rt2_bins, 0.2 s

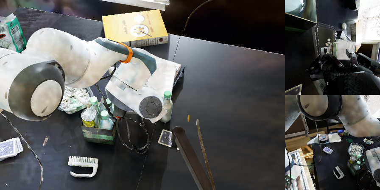R 644 -341 71, 70 14 -70, 71 -6 70, 62. Camera -89 -400 1037, 59 4 -80, 7 -100 0

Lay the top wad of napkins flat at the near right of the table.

0 128 128 128 128 128 128 74
